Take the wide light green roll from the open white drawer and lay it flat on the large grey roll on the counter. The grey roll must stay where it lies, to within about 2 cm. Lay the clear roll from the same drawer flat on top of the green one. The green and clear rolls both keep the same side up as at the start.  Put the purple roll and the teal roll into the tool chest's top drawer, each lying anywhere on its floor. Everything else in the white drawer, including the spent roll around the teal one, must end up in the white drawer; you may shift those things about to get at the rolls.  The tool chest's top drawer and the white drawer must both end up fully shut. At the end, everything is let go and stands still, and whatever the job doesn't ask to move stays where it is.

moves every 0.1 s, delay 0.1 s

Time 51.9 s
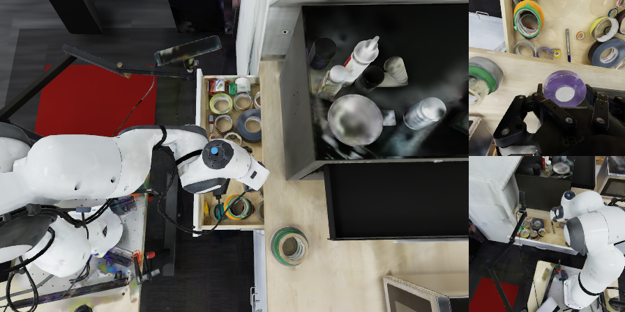C577 R521726284533594504485501599074e408602256

R527451482500502497490
R526452483501502497490
R526451482501502497490
R526451482500501496490
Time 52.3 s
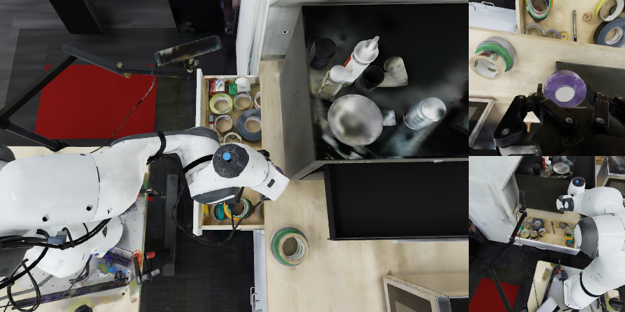C577 R533706276538592504488501599074e405600248

R526452482500501496490
R526452482501502497490
R528452482501502497490
R529452483501501497490
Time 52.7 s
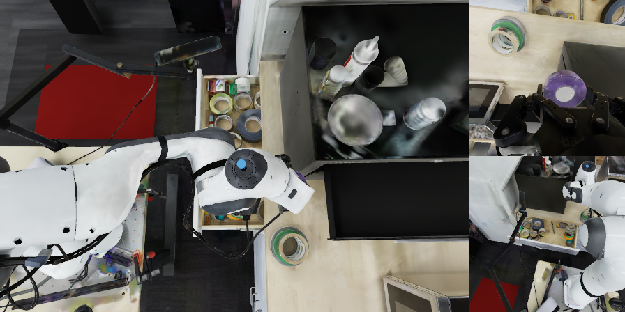C577 R545685268544590503490501600074e405599246

R531464487
R533473489501501498490
R535484494
R534489496
